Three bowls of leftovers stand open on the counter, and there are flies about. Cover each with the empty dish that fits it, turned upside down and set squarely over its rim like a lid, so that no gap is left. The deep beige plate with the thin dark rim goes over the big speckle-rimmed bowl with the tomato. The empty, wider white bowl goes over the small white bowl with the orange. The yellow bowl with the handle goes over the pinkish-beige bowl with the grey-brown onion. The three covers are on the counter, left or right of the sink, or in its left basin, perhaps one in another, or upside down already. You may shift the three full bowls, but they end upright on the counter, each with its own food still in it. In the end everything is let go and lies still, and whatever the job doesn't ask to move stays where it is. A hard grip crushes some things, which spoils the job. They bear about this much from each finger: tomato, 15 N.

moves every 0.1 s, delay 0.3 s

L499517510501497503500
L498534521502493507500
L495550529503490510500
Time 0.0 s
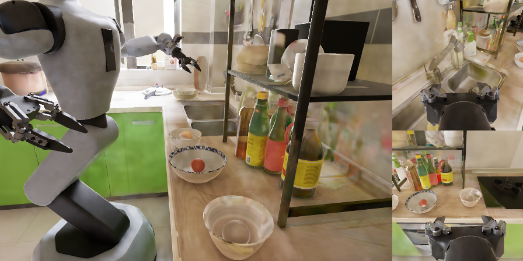C520 R447541345582556512515500401090e311512380 L505537596563558448434504425090e374514599

L494556532503489511500e497487503
L493559533503489511500e500487504
L492560534504490512500
L492560533504489512500
L492559533504489512500
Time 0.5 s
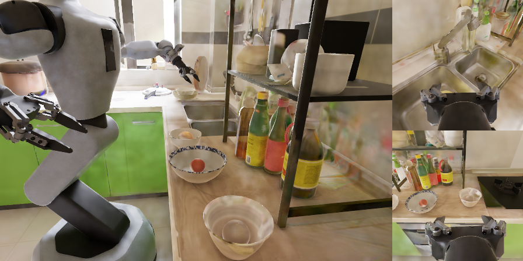C520 R447541345582556512515500401090e311512380 L504557609561568460445500416090e373511600

L491557531504490511500
L491554530505490511500
L491543522504492510500e514492507
L494530514503495507500e513489507
L495516508502497504500
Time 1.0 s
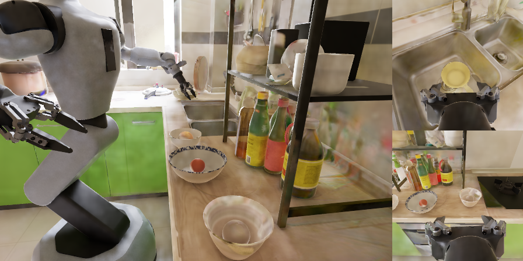C520 R447541345582556512515500401090e311512380 L500587626552582478463498407090e378509602

L496507503
hold
hold
hold
L515490503496500499500
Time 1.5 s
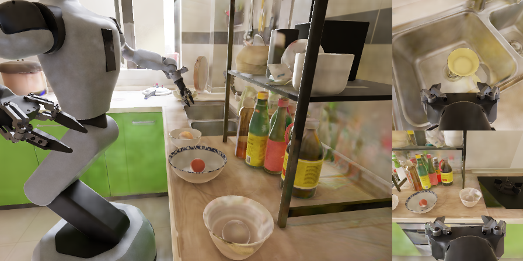C520 R447541345582556512515500401090e311512380 L498597632547587485470499405090e383507604

L531478507492499498500
L543473512491497498500
L543477513490496498500
L537487512490496500490e548482509
L531496511491495502490e548478507
L521507510494494505483
L516513508495493506488
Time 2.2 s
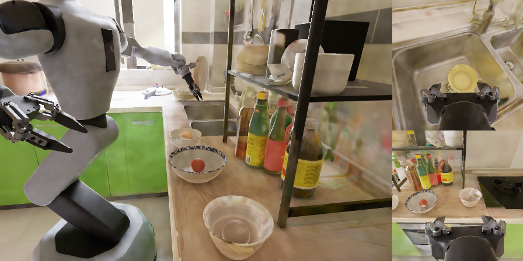C520 R447541345582556512515500401090e311512380 L515588633550582472473484405089e399504608

L509519505497492507482
L504522505499492508487
L496527500498490508481
L491530501499489509486
L485539495496484508479e509492498
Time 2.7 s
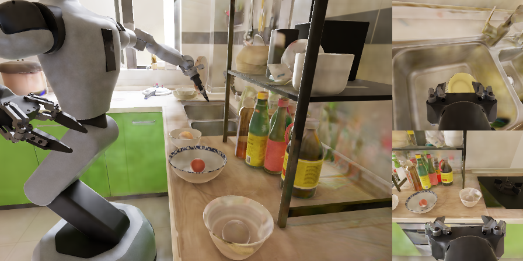C520 R447541345582556512515500401090e311512380 L525592635547582468487471405064e419494609

L481546495496481507485
L475556492493479506486
L473560494492478507493
L473558498493481508500
L474550498494485508500
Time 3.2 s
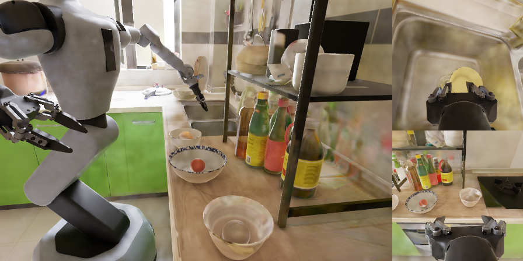C520 R447541345582556512515500401090e311512380 L522609634547585475519463409036e429489607

L486526501498493505500
L497507501
hold
hold
hold
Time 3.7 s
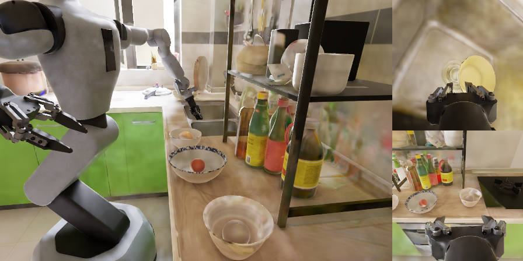C520 R447541345582556512515500401090e311512380 L513628632545587479544458421031e445490601

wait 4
L500509493499491503500
L500517487499482506500
L504521480497484505500
L506522483497489504500
L506524491499495503500e514517492
L507522496e511520493
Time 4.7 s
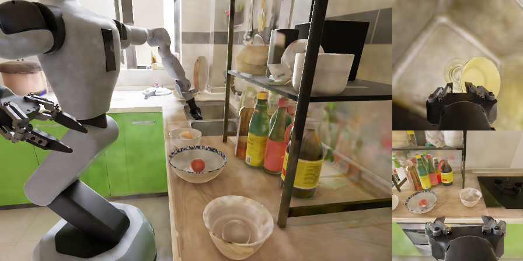C520 R447541345582556512515500401090e311512380 L514632630544589486558460429031e446490601

L506516500
L504512500
L502505501501500500469
L500501501501500500469
L501500501500500500481
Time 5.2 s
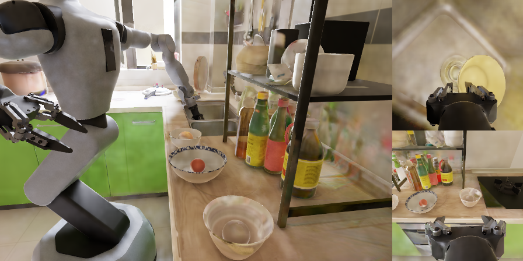C520 R447541345582556512515500401090e311512380 L517642626542590487565461434031e452497597

hold
hold
hold
hold
hold
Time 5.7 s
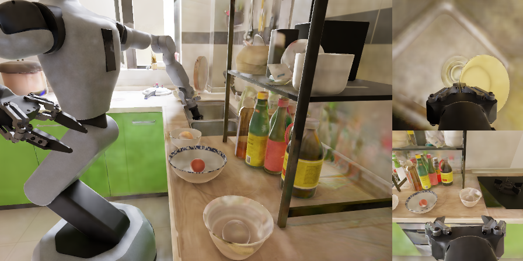C520 R447541345582556512515500401090e311513380 L517644627541590488565462434004e452498597

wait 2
R511503518505498498500 L500488500
R523505537510495495500 L500476500500499499497
R531507554513493494500e506496487 L498461501499494497497
R534507560515493493500e508490482 L496453500498490497497
R532511565516492496500 L498443492497486494497
R532509564516493496500 L502435484495484491497
R532505566516494497492 L506431472493486488497
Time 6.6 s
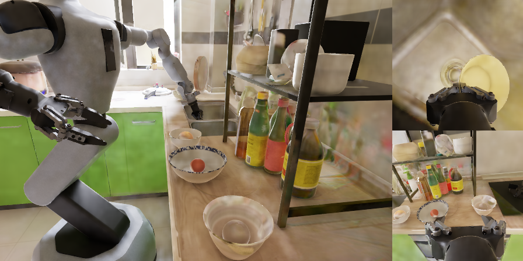C520 R458542360585547525521513403090e314514376 L516632628542590491568462437004e439492602

R530504567516494499492e526495467 L507430468494488488497
R528502569516494500486e531490463 L504441461494492490497
R524505569516495502490 L502451456494495492497
R521502570516496503485 L501465447494498494497
R518501571516496504490 L502472440494500495497e477514492
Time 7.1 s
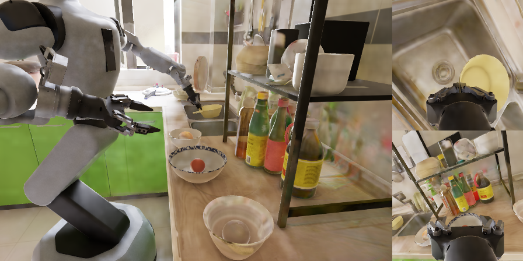C520 R476545393584531545532538413082e325514363 L513602621555583498576449459004e395497608

R514500572515495505485 L502481431494503497497e486516493
R511502572514495506490 L506484426493504496497
R509504572512496507485 L505490423493505498497
R509503576513496508490e534592527 L504494423493505499497
R508500583513495507485e534599543 L506496422493507499497e516511503
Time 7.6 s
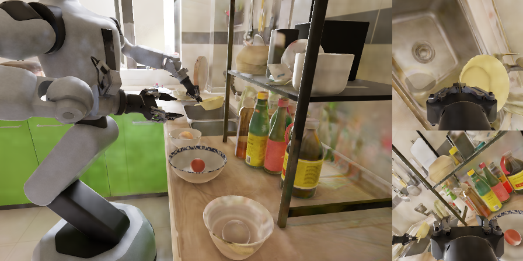C520 R487546427580521557533563430062e349514346 L514587592562578491572438467004e383502605

R508501576511496506490 L506497422493507499497e521512503
R506508572510496507488 L506499425492506499497
R506514570508496507493 L505502426492507499497
R505521568506497507495e524549558 L502507443494506500497
R504526567505497507500e517541560 L500508458496505501497e522507501
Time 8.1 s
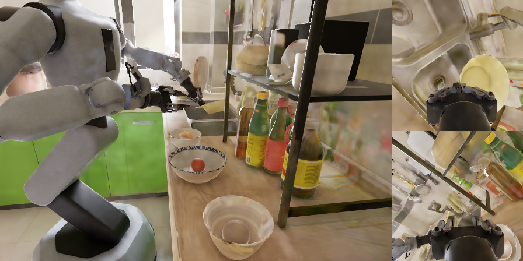C520 R492549464574519565527580446041e368548359 L517584555563574476568433470004e390506606

R502533562505498508500 L499506480e506515498
R501537557504499507500 L500501493
R500532543503500505500
R499525532502500504500 Le492515495
R500514515 Le492515495
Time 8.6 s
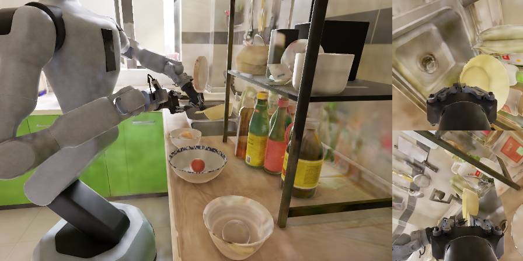C520 R495561497568520570519588456035e380569385 L518586533561572465566430471004e401507608

R499506505
hold
hold
hold
hold
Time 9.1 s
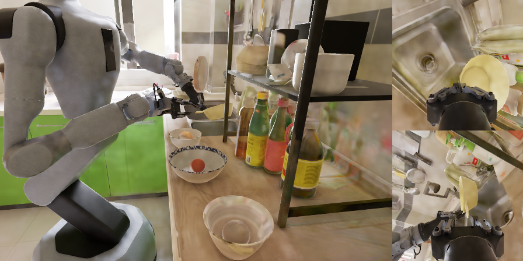C520 R495569508567522571515590458035e382573394 L518586533561571465565430471004e400510607

hold
hold
hold
hold
R505506504
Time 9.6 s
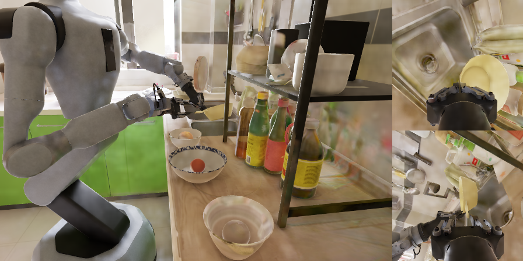C520 R495569508568522570515590458035e382573394 L518586533560572465565430471004e399511606

R511512508501499500500
R515513512
R516512513
R515508515
R515506515e523500505
R514504515e524499503
R512503515
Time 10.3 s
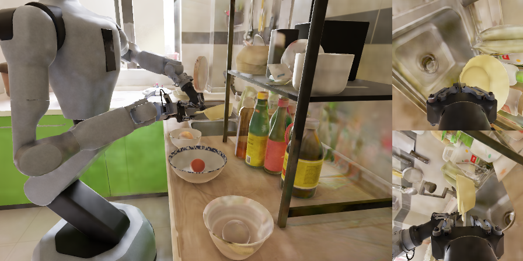C520 R501574512567521571515590459035e387574397 L518586533560572465565430471004e399511606

R509502512
R507502508
R504501504500500500465e512498496
R502499502500500500465e510497494
R501499500500500500477
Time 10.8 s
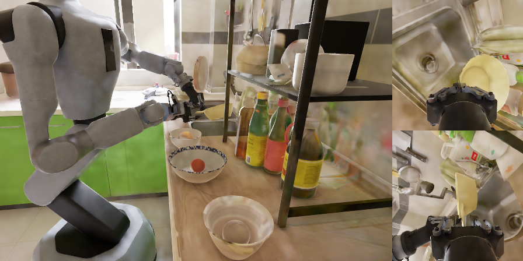C520 R507577519567521571515590459035e395575401 L518586533560572465565430471004e399511606

R500499500500500500494
R500499500500500500494
R500500500500500500494
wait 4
L500500500500499500525
L500500500500499500525
L500500499500500500520
L500501500500500500505
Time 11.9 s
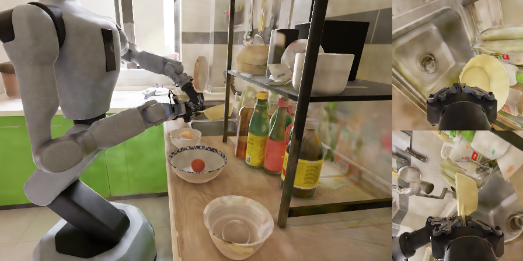C520 R507577519567521571515590459007e397574400 L518586533561572465566430471005e399511606

L500501501
L499500501
hold
L494493503
L489486506
L486482507e469519488
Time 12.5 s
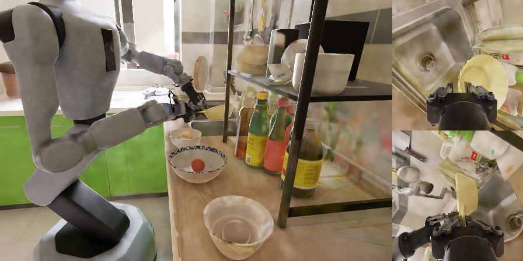C520 R507577519567521571515590459007e397574400 L518586533561571465565430471027e398512606

L486480508e468522486
L490482505
L494485504
L495493503
L499497501e495507496
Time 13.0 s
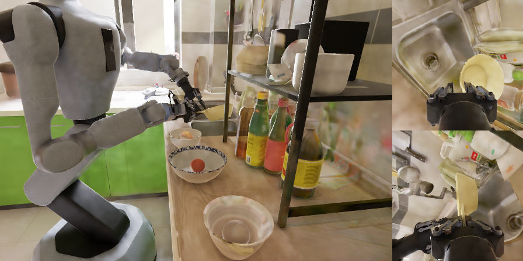C520 R507577519567521571515590459007e397574400 L511579536560572465566431471027e388518603

Le498507497
hold
hold
hold
R493491484492498492494
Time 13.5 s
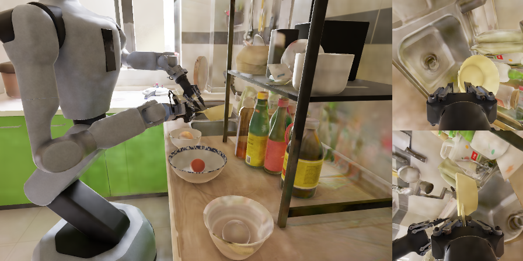C520 R507577519567521571515590459007e397573398 L510577537561571465565430471027e384520601

R485482467484495485494
R478475453480494480494
R473472447478495476494
R470475443478496476494
R469476443478496477494
R472480441478498478494e463457447
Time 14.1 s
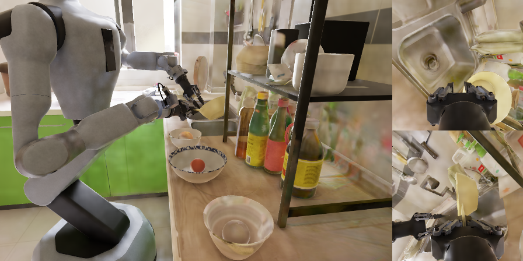C520 R501571504568523569536571440007e395567382 L510577537561571465565430471027e384520601

R474481439479499478494e457451452
R480488436479502480494
R487490433478504481494
R493494432477506483494
R498497431476508484494e474438476
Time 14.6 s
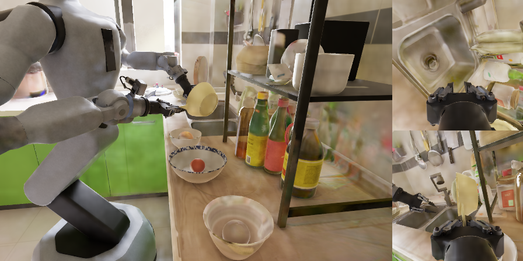C520 R488561472575521562559521422007e379544353 L510577537561571465565430471027e384520601

R502500431477508485494e479443483
R504502431478508486494
R507504429478509488494
R508506429477509489494
R509505429478509489494
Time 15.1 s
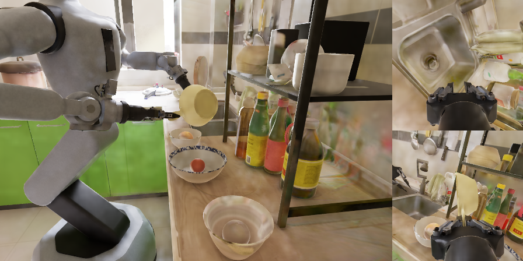C520 R486558436588519544548469418007e366512338 L510577537561571465565430471027e384520601

R510506428478508490494
R510508428478508491494
R510507427479509491494
R509508427479509491494
R509509427478508491494
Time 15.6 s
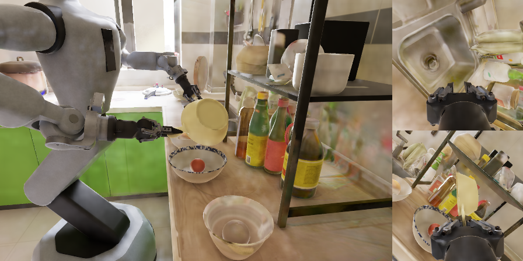C520 R490558399596513523526430433007e366491335 L510577537561571465565430471027e384520601

R510510427478509492494
R511510426479509492494
R512509427479509493494
R513508426479510493494
R512510438482508493494e489538506
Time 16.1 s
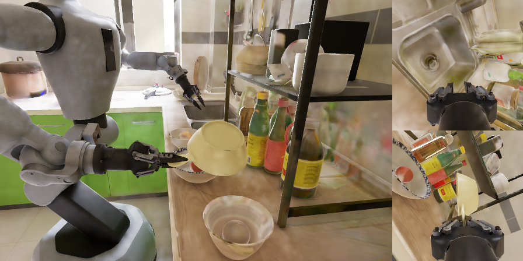C520 R494562364600504506506407463007e366490335 L510577537561571465565430471027e384520601

R510514447485507495494e487544509
R503516463491506497494
R502512479495504498494
R501506492
R500500495
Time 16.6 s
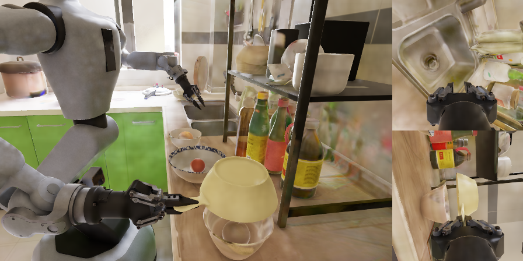C520 R499567335600494494494400492007e363505337 L510577537561571465565430471027e384520601

R500499497
R500499498
R500498498
R500499499
R500499499
hold
R498506499
R496514499499500501494
R496519499
R498518500
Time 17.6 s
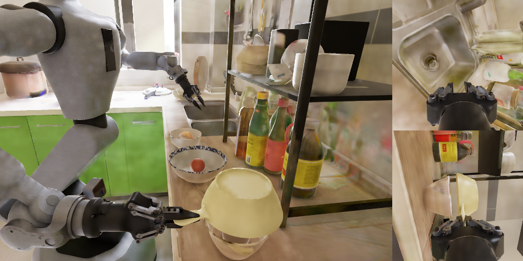C520 R500570331599493492492400496007e362511339 L510577537561571465565430471027e384520601

R499516500
R500513500
R500509499
R500506500
R500504500
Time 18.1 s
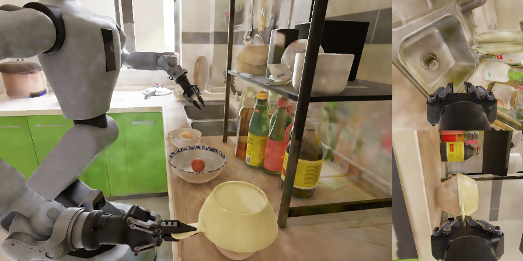C520 R498578331599493492493400497007e361516341 L510577537561571465565430471027e384520601

R500502500
hold
hold
R500501500501500500524
R500501500501500500524
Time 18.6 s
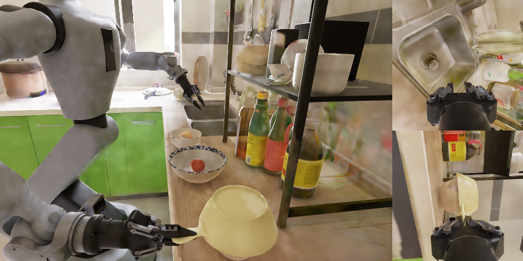C520 R498580331599493492493400497007e361519341 L510577537561571465565430471027e384520601

R500501500500500500519
R500501500500500500506
hold
hold
hold
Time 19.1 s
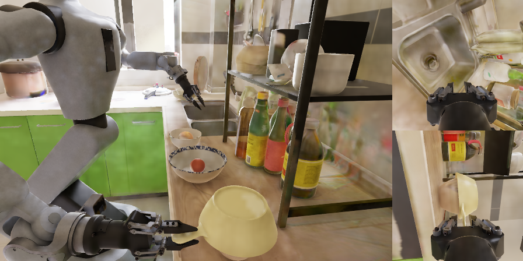C520 R498580331599493492493400496029e361518341 L510577537561571465565430471027e384520601

R489501501
R479501502
R471504503
R468504503
R474505503
R481505503
R490502502
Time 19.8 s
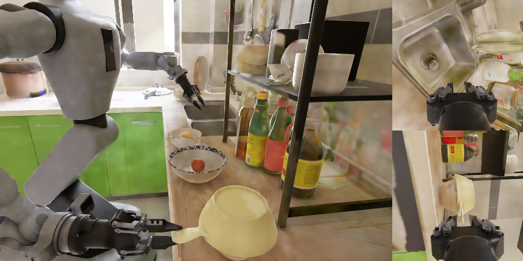C520 R490579332599492492492400496030e360514340 L510577537561571465565430471027e384520601

R496502500
hold
hold
L495504516509506496500
L491507533519511491500
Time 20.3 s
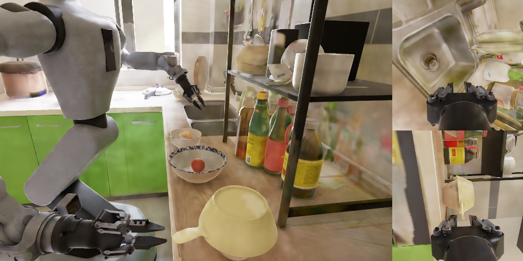C520 R484581333599493492493400496030e359510340 L510577537561571465565430471027e383520600

L486510547526514490500
L483510551529516490500
L482508555529517491500
L480508556528517493500
L480506558529516496500e478459498
L478505558529516498500e485449502
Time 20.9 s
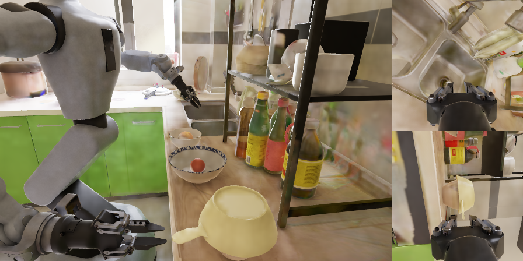C520 R483581332599493492493400496030e359510340 L506580557567571479540441430027e371514597

L477503559530517500500
L476502562530517501500
L476499563530518503500e495456499
L475498564531518505500e496460498
L474497566532518507500
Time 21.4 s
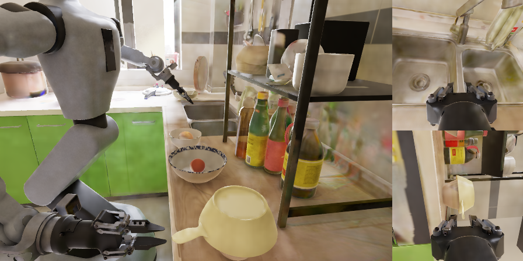C520 R483581332599493492493400496030e359510340 L497581587569573495507487401027e360496596

L474495566532518507500
L474494566532517509500e495484494
L473494566532516511500e493492494
L476491566531515512500
L476491565531514514500
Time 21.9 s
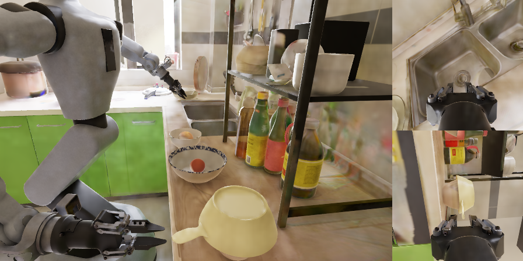C520 R483581332599493492493400496030e359510340 L486579620564575515471542414027e359478594

L477491564532513515500e505492502
L478492563532513516500e503501502
L480492563530511516500
L479494563531510518500
L482495561531509519500e518501512
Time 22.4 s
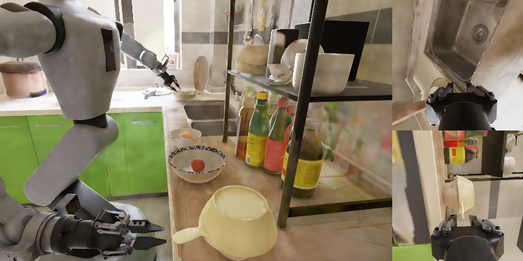C520 R483581332599493492493400496030e359510340 L475573653555571544438570464027e360471594

L483497559529508519500e516510512
L489498546522505513500
L491499533516504511500
L495501516508502507500e504507503
L498501506e496508500
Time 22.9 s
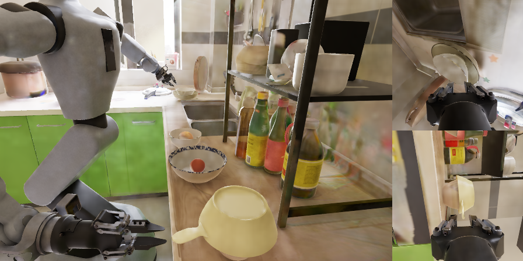C520 R483581332599493492493400496030e359510340 L467569683546554571417554513027e368471598

hold
hold
hold
L501510510
L502520519
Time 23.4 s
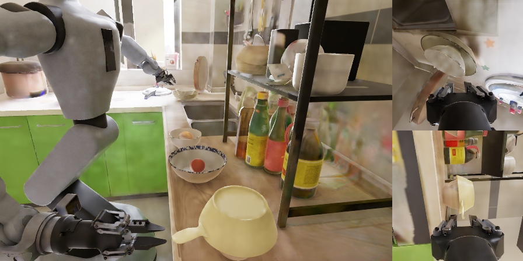C520 R483581332599493492493400496030e359510340 L466569689544549576413546520027e371474600

L505524521e505532507
L507524520e503536505
L510520515
L512518511
L510513507
L507510506e505513502
